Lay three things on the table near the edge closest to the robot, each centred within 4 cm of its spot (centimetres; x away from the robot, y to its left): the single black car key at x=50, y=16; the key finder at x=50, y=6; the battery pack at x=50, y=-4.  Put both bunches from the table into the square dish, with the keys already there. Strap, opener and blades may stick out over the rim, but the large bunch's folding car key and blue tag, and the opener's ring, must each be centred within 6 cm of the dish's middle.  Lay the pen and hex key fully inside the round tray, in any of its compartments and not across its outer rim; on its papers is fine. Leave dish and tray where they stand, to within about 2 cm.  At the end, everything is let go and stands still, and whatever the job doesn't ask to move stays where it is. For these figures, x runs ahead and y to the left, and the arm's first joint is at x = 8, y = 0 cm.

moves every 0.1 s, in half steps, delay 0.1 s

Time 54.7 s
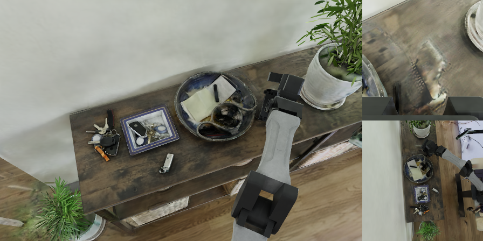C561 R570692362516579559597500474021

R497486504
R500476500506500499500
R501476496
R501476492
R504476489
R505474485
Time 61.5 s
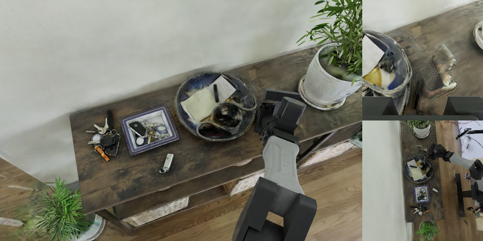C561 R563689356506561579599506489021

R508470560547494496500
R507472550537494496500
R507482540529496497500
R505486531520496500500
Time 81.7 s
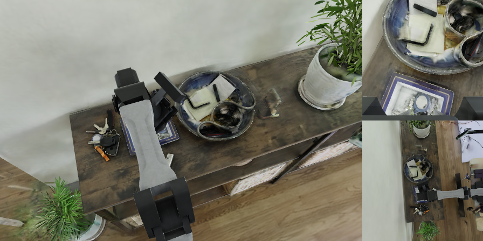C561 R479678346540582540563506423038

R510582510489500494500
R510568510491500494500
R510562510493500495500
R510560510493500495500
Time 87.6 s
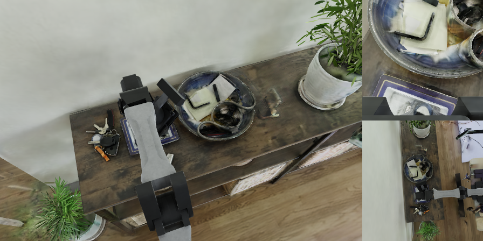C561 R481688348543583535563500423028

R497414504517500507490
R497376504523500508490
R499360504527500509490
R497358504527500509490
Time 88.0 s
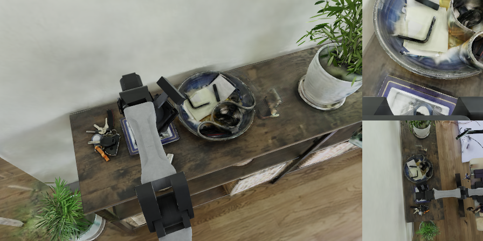C561 R481684349542582539563504423028

R500390500521500508490
R503426496513500504490
R503450494508500503490
R501460492
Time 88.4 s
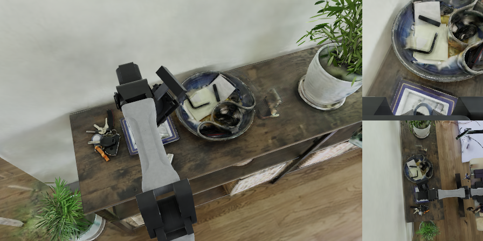C561 R480673350539580545563512423028

R501460492
R501460492
R501460492
R501466492
R501482492
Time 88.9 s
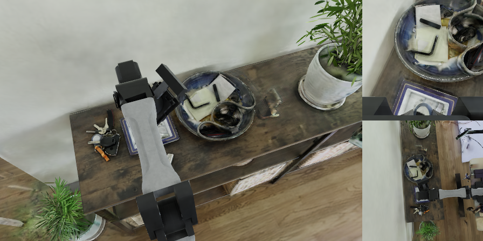C561 R480669350539579548563515424028

R503502492
R501520492492500499490
R501522494492500497490
R501522494492500497490
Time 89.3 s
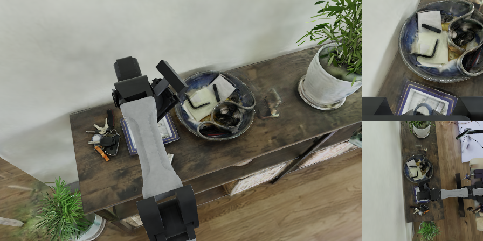C561 R480665350538578549563518424028

R503520496494500497490
R502518500
R500518500
R500516500
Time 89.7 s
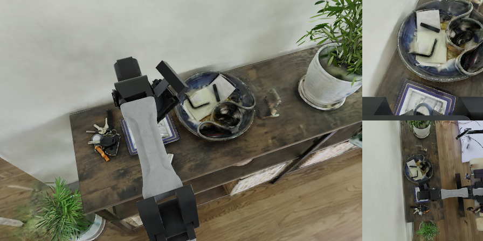C561 R480666349538579548563516424028

R502516502
R502516502
R502510502
hold
R502492502
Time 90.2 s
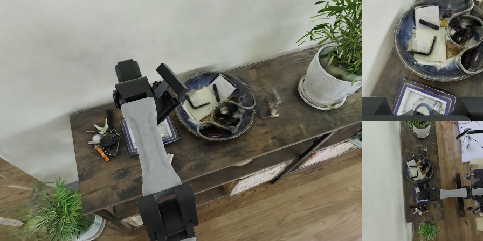C561 R481669349539579547563514424028

R500492502
R500492502
R500492502
R500472498508498503490
R499452494511496504490
R493444484515492507490
R485424483523488510490
R475420479528480513490
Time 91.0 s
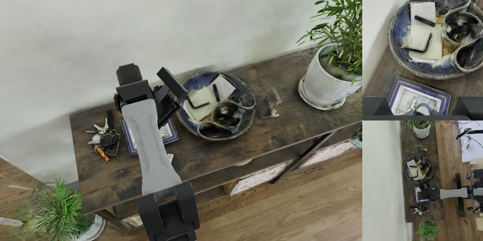C561 R482671346540581544564511424028

R465426480532474516490
R452446471530468515490
R443464467528462515490
R436474460527458517490
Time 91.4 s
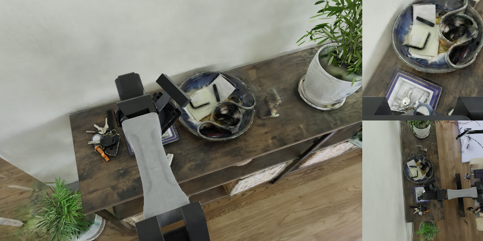C561 R481666338533579552570517430028

R433476454527454517490
R431474451529452519490
R431472451531450520490
R441468469529460517490
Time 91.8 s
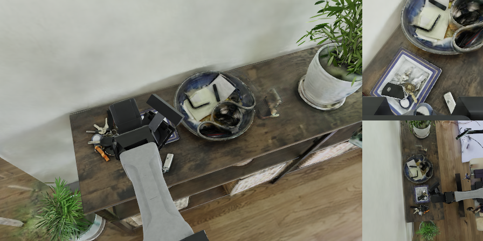C561 R474670326519578559581522446028

R444482472525460517490
R444496470522460516490
R455502468518464513490
R457518466511468508490
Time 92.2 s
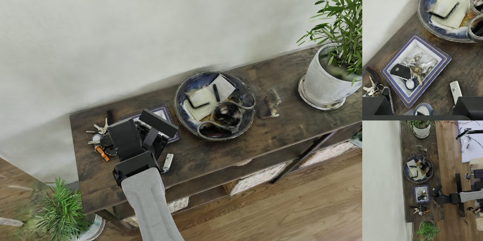C561 R469673319504576565588528461028

R460520475509472508490
R465516480509476508490
R473518481503482505490
R480518486502488502490
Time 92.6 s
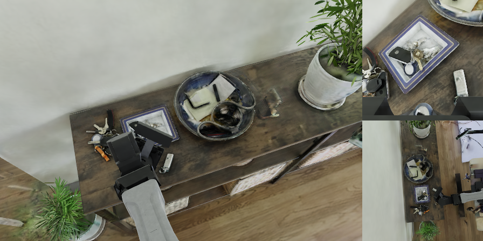C561 R466680314498577564591528470028

R482520489500490502490
R486522489500492502490
R488530488496492499490
R490536488494492499490
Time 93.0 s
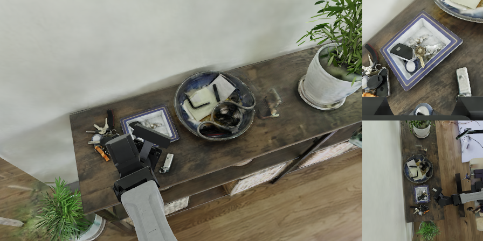C561 R465681313497577563592528471028

R490538488494494499490
R490530488496494499490
R490526490498494500490
R490524490498494502490
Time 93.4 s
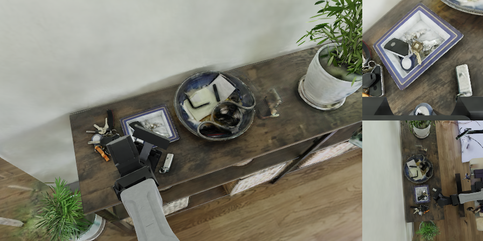C561 R465685313498579561592525471028

R492524490498494502490
R492524490498494502490
R491522492498494502490
R491518492500494502490
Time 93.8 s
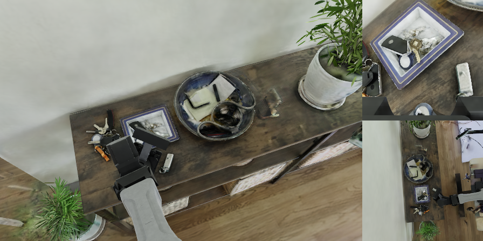C561 R465687312498580560592524470028

R491516492500494502490
R491512494500494502490
R491510494502494502490
R491510494502494502490
R493510493
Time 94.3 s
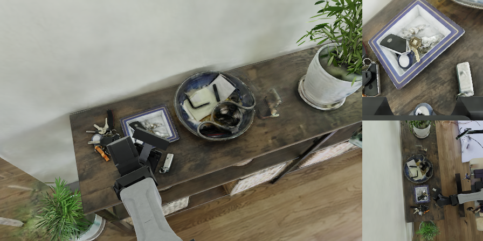C561 R465688312498580559593524471028

R493508493
R494502497
R496498501
hold
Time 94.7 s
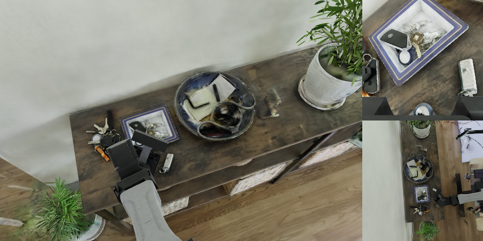C561 R464689311496580559593524473028

hold
hold
hold
R502500498498500500521
R502500498498500500521
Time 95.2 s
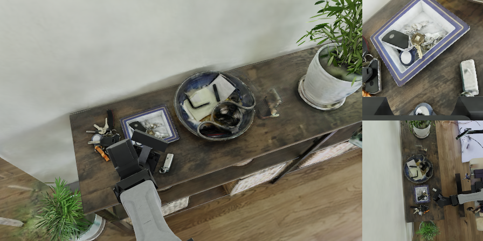C561 R464689311496580560593525473028

R502498498498500500520
hold
hold
hold
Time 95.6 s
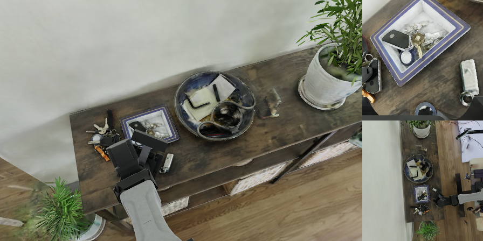C561 R463689311496580560593525473049

hold
R502472502506502503500
R501446506513502506500
R498412512521502510500
R495380515530502515500
R492390521528490513500
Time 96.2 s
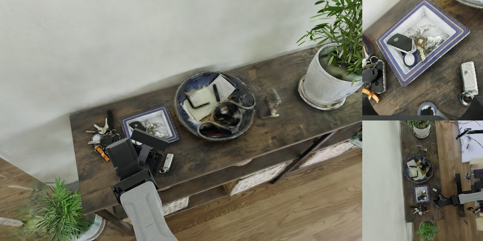C561 R463684312494578563592528474048

R490418523525478508500
R488452524518464501489
R489466528517456497489
R490466535519452495500
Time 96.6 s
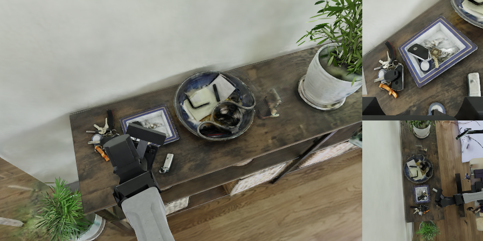C561 R461676313484573567594532488037

R487468540521448496500
R480470545521446496500
R477474549521446496500
R477480547521446496500
